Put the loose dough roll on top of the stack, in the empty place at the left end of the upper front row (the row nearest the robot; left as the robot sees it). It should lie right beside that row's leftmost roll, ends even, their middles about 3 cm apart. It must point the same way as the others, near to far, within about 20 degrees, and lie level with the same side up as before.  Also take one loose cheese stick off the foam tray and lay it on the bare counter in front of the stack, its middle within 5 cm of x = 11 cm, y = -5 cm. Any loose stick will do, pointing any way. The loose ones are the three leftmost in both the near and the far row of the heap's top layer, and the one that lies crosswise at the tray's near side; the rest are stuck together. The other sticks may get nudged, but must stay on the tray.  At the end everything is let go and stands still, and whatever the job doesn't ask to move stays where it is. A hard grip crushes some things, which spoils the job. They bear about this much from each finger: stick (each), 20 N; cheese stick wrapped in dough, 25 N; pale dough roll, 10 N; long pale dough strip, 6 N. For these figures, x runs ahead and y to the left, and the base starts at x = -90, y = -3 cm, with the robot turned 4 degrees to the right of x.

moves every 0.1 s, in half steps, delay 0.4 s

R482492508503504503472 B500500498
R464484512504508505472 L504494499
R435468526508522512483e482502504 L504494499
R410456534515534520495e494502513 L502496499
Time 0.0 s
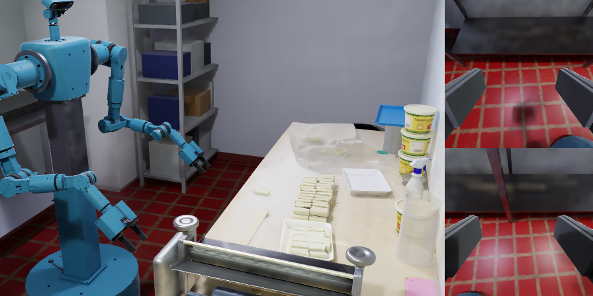C520 R428724615568569476467500406073e303682651 L479737820568570478468502405072e357685865 E500537

R403448538519540525500
R403448538521548527500
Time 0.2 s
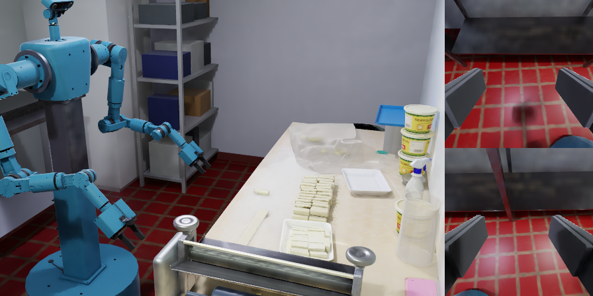C520 R425722617566571476464501407050e302683652 L479737820568570478468502405072e357685865 E500537

R408446545523548524500
R407446544523548524500
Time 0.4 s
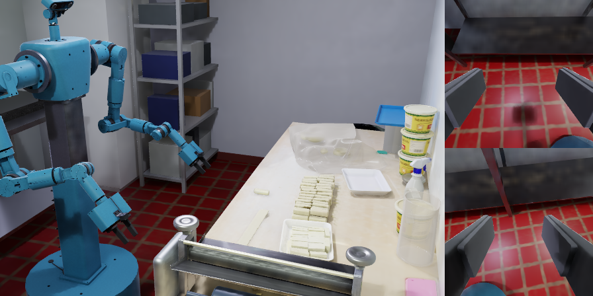C520 R414718620556578472452503412047e301683654 L479737820568570478468502405072e357685865 E500537

R416450540520538521500
R426454537516530516500e540490512
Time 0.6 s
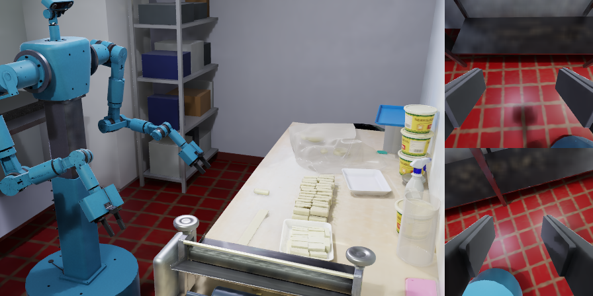C520 R402713624542586469436504423046e305683659 L479737820568570478468502405072e357685865 E500537

R447470524509518510500e520494496
R468480513504508505500
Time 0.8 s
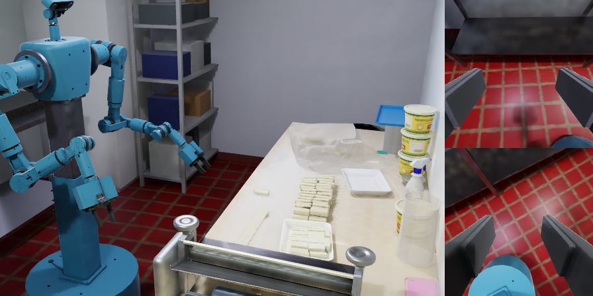C520 R391707629527592470422503437046e312682665 L479737820568570478468501405072e357685865 E500537

R485492505
hold
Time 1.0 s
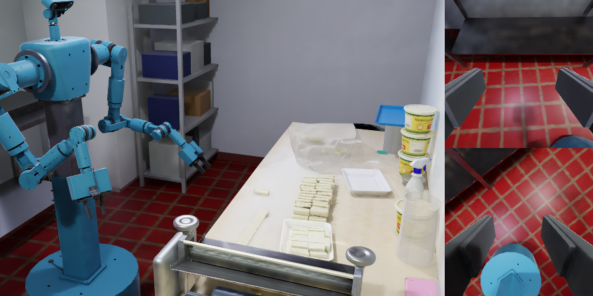C520 R382702633517595474415501448046e316681667 L479737820568570478468502405072e357685865 E500537

hold
hold
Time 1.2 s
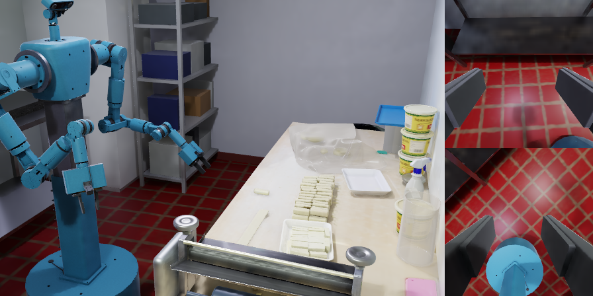C520 R379700635515596475413500451046e318681668 L479737820568570478468502405072e357685865 E500537

B505500505
B510501510
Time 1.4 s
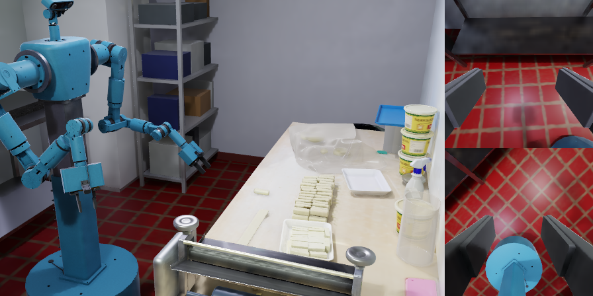C520 R378700635514596475413500451046e318681668 L479737820568570478468502405072e357685865 E500537

B515501514
B518502516
B519502518
B519502519
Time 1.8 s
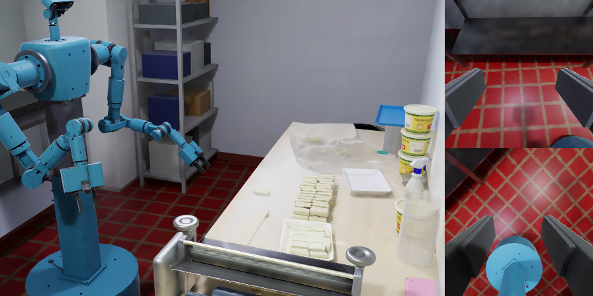C520 R379700635514596475413500451046e319681667 L479737820568570478468502405072e357685865 E500537

B519503519
B519503519
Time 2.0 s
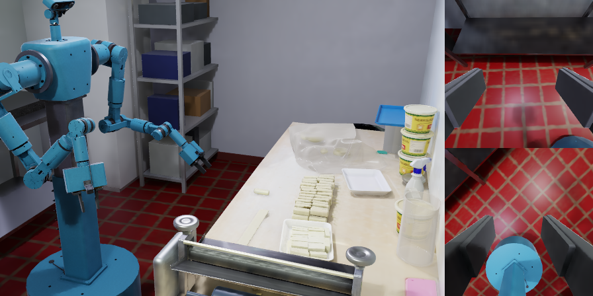C520 R383700635515596475413500450046e322681667 L481737822569570479470502405072e358685865 E500537

B519503519
B519503519
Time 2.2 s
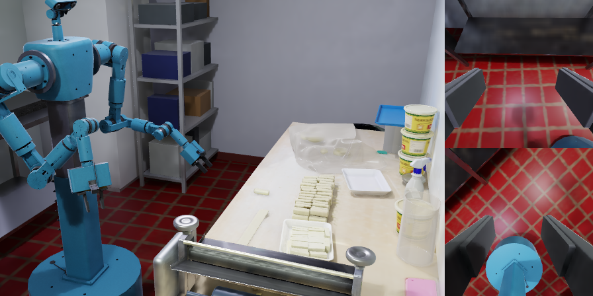C520 R387700635515596475414500449046e326681666 L482737824569570480471502404072e358685865 E500537

B520502519
B520502519
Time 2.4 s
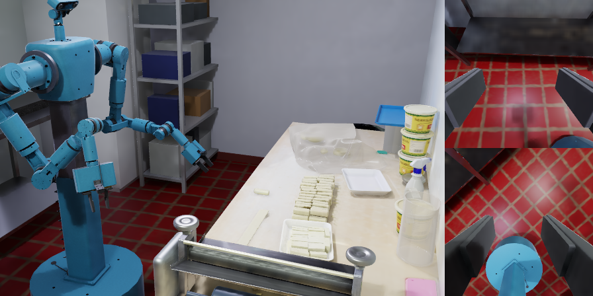C520 R392700636516596476415500447046e330681666 L483737826569570482473502404072e359685865 E500537

B520502519
B519503519
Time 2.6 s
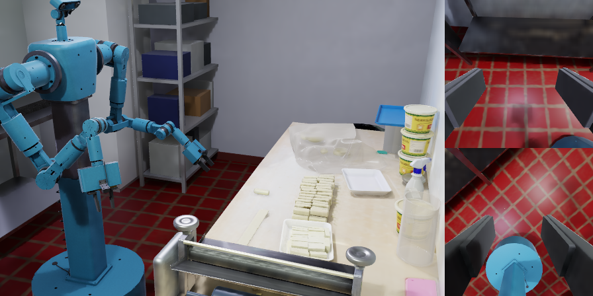C520 R396700637516596476416500446046e334681665 L484737828570570483475502403072e359685865 E500537

B519503519
B519503519
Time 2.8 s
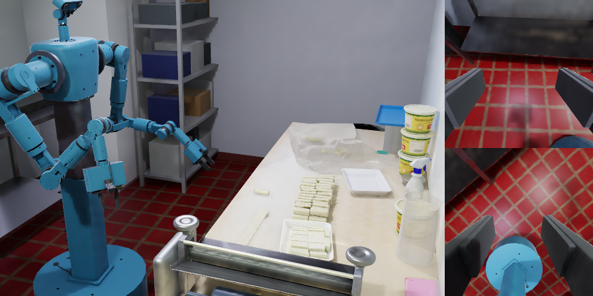C520 R401700637516596476417500444046e338681665 L485737831570570484476502403072e360685865 E500537

B519503519
B520503519
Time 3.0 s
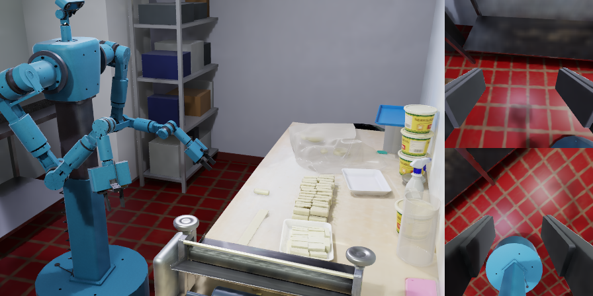C520 R406700638517596476418500443046e342681665 L487737833570570485478502402072e360685865 E500537

B520502519
B520502519
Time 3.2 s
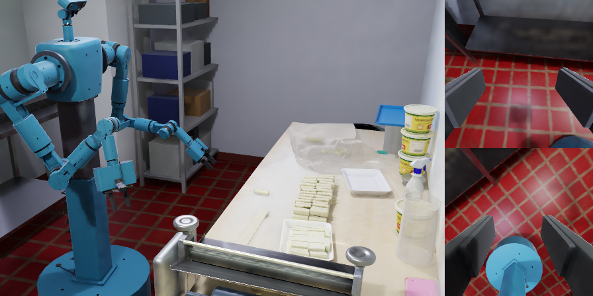C520 R410700639517596477419500441046e346681665 L488737835571570487480502402072e361685865 E500537

B519502519
B519503519
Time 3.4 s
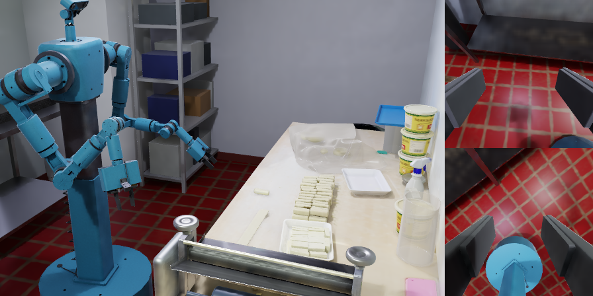C520 R415700640518596477420500440046e350681664 L489737838571570488482502402072e361685866 E500537

B519503519
B519503519
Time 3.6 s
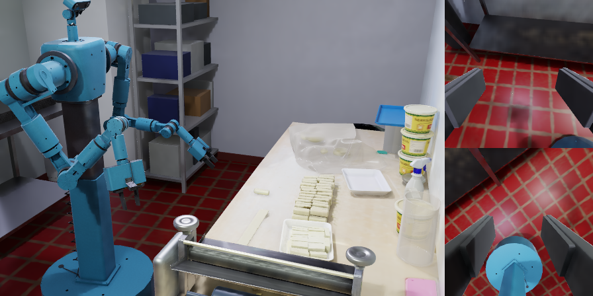C520 R419700641518596477421500438046e354681664 L490737840571570489483502401072e362685866 E500537

B520503519
B520502519
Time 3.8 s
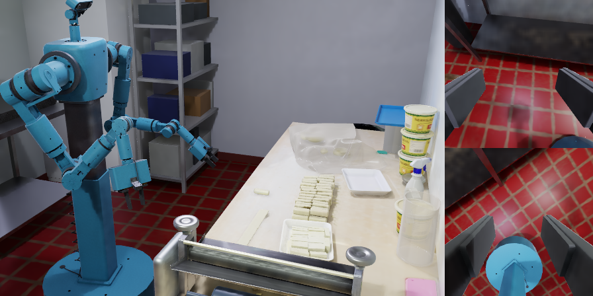C520 R424700643519596478422500437046e359681664 L491737843571570490485502401072e362685866 E500537

B520502519
B520502519
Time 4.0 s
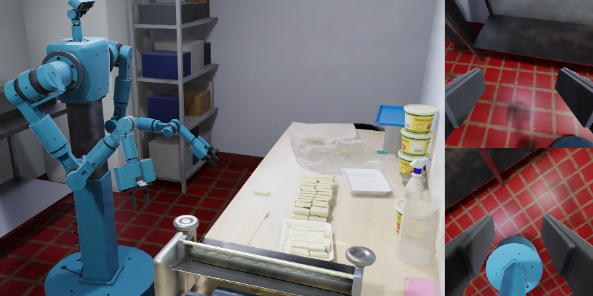C520 R428700644519596478424500436046e363681665 L491737845571570492487502401072e363685866 E500537

B519502519
B519503519
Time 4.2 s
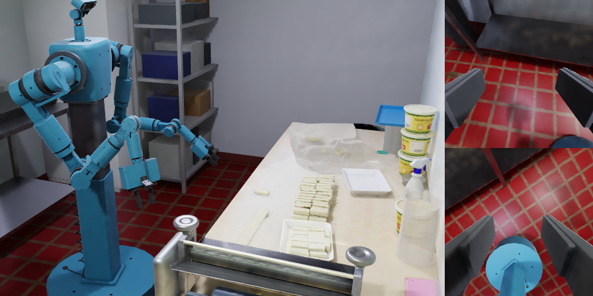C520 R433700645519596478425500434046e367681665 L492737848572570493489502401072e363685866 E500537

B519503519
B519503519
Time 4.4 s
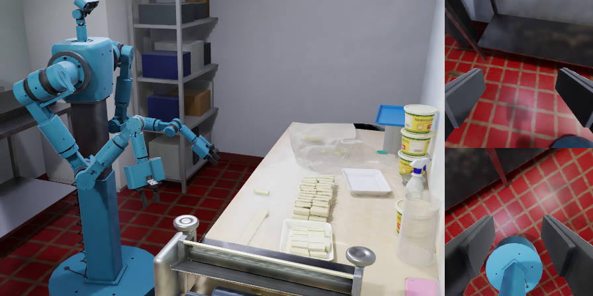C520 R437700647520596479426500433046e371681665 L493737850572570494491502400072e364685866 E500537

B520503519
B520502519
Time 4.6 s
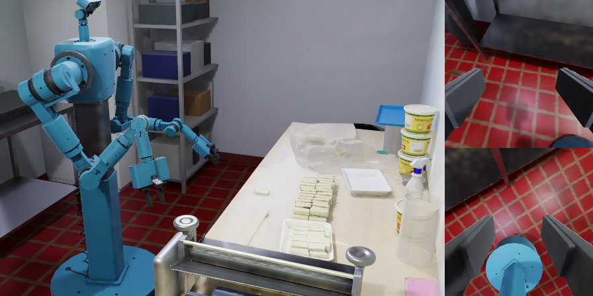C520 R442700648520596479427500432046e375681665 L494737852572570496492502400072e364685866 E500537

B520502519
B520502519
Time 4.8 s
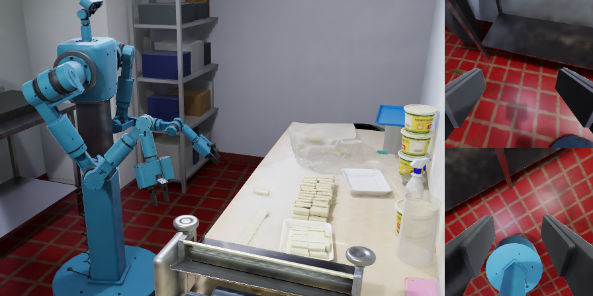C520 R446700650520596479428500430046e379681666 L495737855572570497494502400072e365685867 E500537

B520502519
B519502519
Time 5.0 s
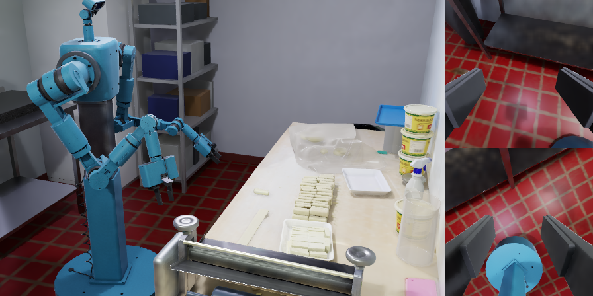C520 R450700652521596480430500429046e383681666 L495737858572570498496502400072e365685867 E500537

B519503519
B519503519
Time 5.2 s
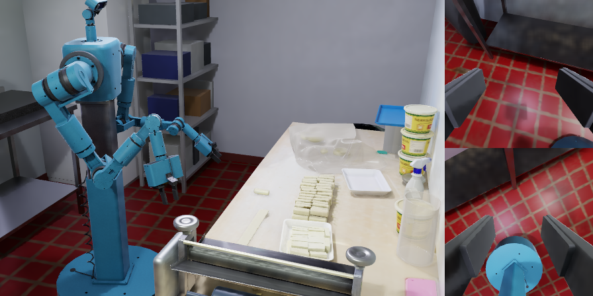C520 R455700653521596480431500428046e387681667 L496737860572570499498502400072e366685867 E500537

B520503519
B520502519
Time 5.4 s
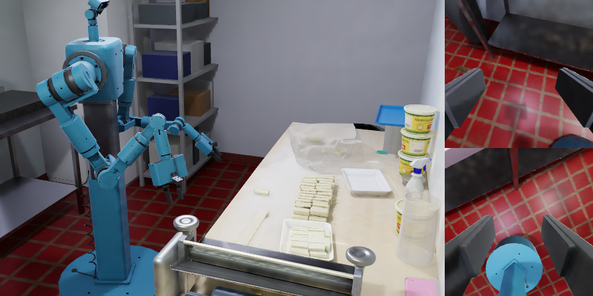C520 R459700655521596481432500426046e391681667 L497737863572570501499502400072e366685867 E500537

B520502519
B520502519
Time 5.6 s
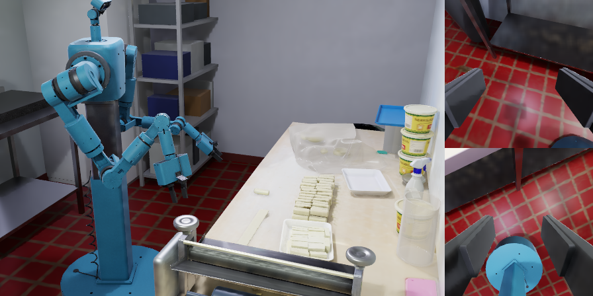C520 R463700657522596481434500425046e395681668 L497737865572570502501502400072e367685868 E500537

B520502519
B520502519
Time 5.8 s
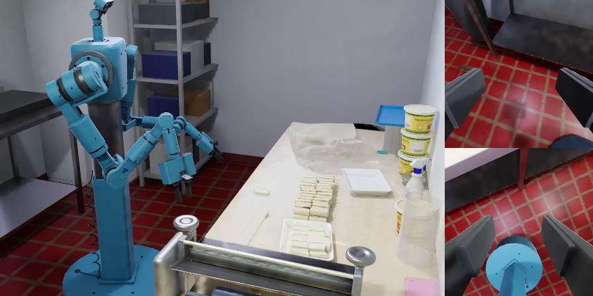C520 R467700659522596481435500424046e399681669 L498737868572570503503502400072e367685868 E500537

B519502519
B519502520
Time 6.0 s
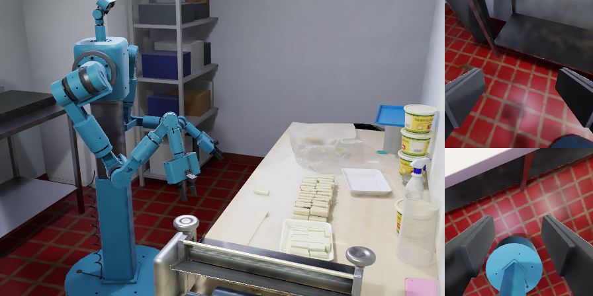C520 R472700661522596482436500423046e403681670 L498737870572570504505502400072e368685868 E500537

B519503519
B520503519
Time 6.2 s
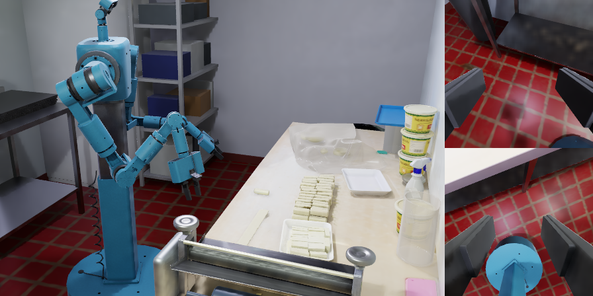C520 R476700663523596482438500422046e407681671 L499737873572570506507502400072e368685868 E500537

B520503519
B520502519
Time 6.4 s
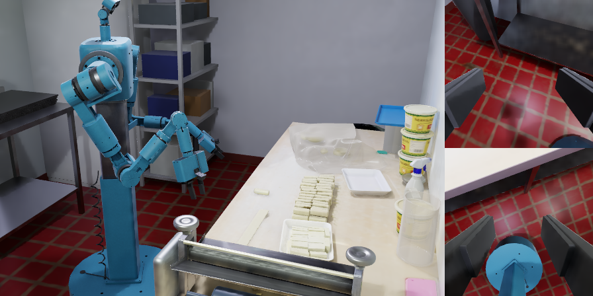C520 R480700665523596483439500421046e411681672 L499737875572570507508502400072e369685869 E500537

B520502519
B520502519
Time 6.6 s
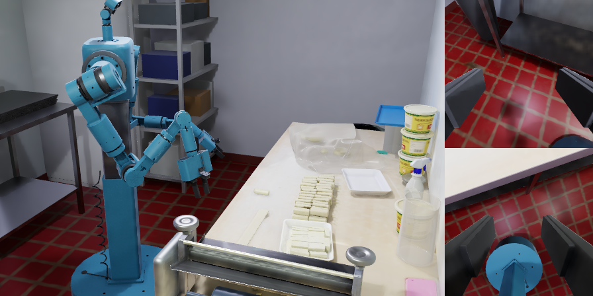C520 R484700668523596483440500420046e415681673 L499737878571570508510502401072e369685869 E500537

B520502519
B520502519
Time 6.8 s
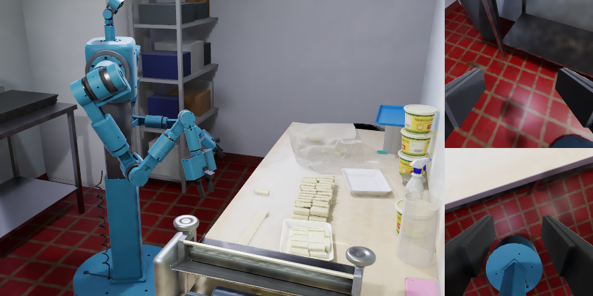C520 R488700670524596483442500419046e419681674 L500737881571570510512502401072e370685869 E500537

B519502519
B519502519
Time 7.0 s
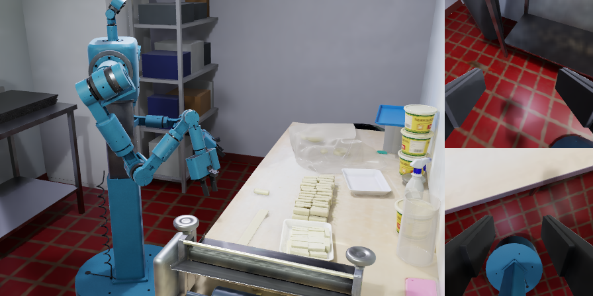C520 R492700673524596484443500418046e423681675 L500737883571570511514502401072e370685870 E500537

B519502519
B520502519
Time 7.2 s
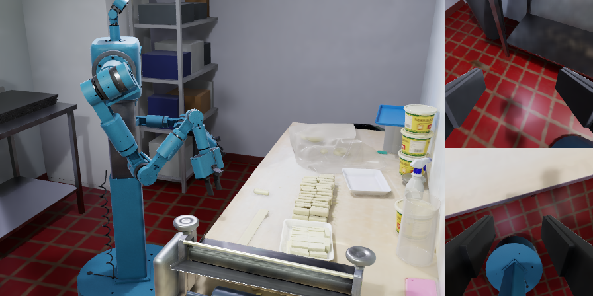C520 R496700675524596484445500417046e427681677 L500737886571570512515502401072e371685870 E500537

B520502519
B520502519
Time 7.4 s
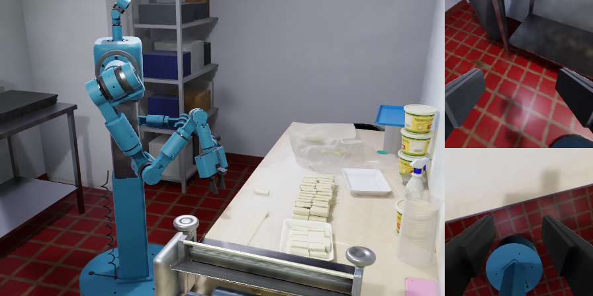C520 R500700678525596485446500416046e431681678 L500737889571570513517502401072e371685870 E500537

B520502519
B520502519
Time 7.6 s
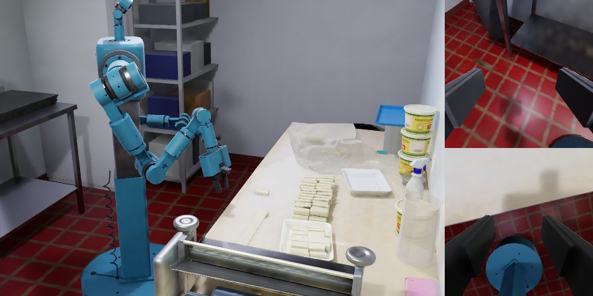C520 R504700680525596485448500415046e435681679 L500737891570570515519502402072e371685870 E500537

B520502519
B520502519
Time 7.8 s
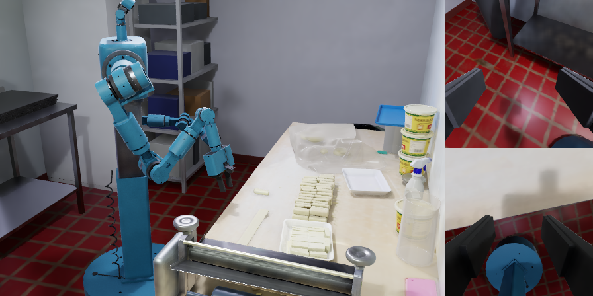C520 R507700683525596486449500414046e439681681 L500737894570570516521502402072e372685871 E500537

B520502519
B519502519
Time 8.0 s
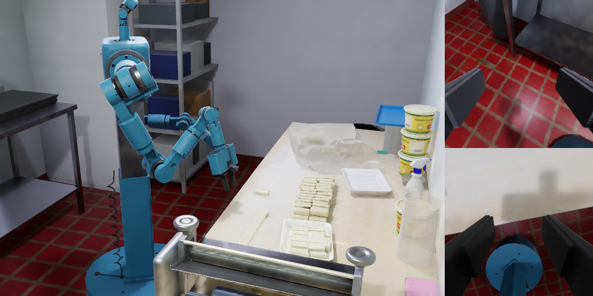C520 R511700686525596486451500413046e443681682 L500737897570570517522502403072e372685871 E500537

B519502519
B519502520
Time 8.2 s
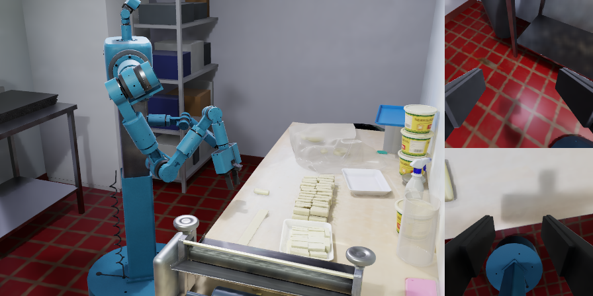C520 R515700689526596487452500412046e446681684 L500737899569570518524502403072e373685872 E500537

B520502519
B520502519
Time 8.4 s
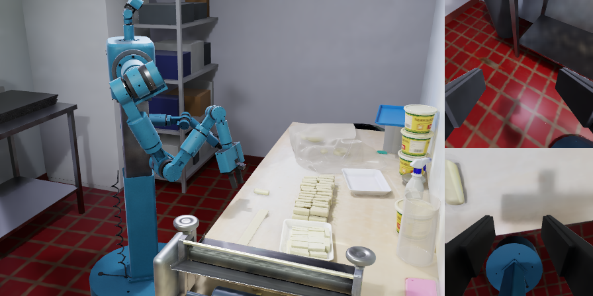C520 R519700692526596487454500411046e450681686 L500737902569570520526502403072e373685872 E500537

B520502519
B520502519
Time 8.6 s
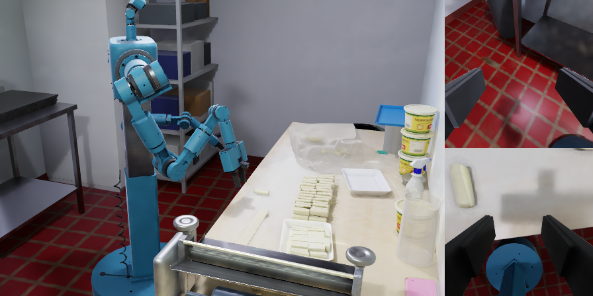C520 R522700695526596487456500410046e454681687 L500737904569570521528502404072e374685872 E500537

B520502519
B520502519
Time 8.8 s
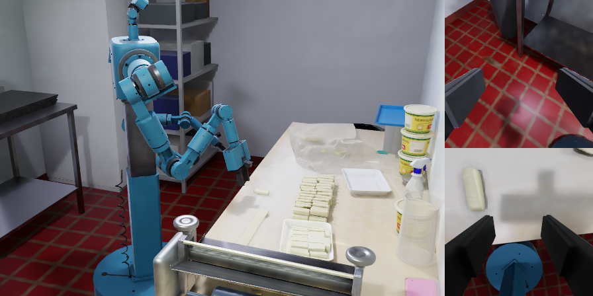C520 R526700698526596488457500410046e457681689 L500737907568570522529502404072e374685873 E500537

B520502519
B515501514
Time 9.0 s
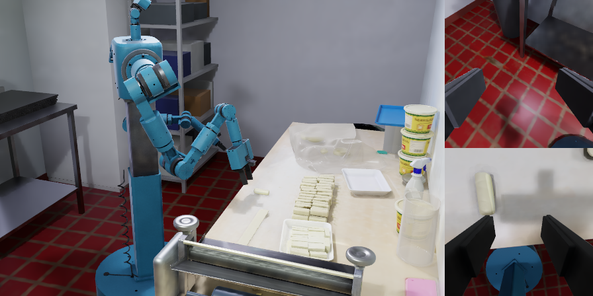C520 R529700701527596488459500409046e461681691 L499737910568570523531502405072e374685873 E500537

B510501509
B505501505
